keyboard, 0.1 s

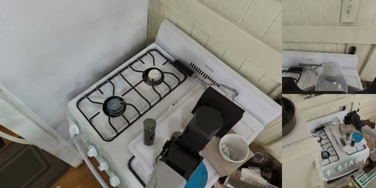R 229 568 248, 66 26 71, 73 0 -68, 52. Camera 815, 0 88 47, 100 -1 0

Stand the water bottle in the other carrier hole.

> f3 x42
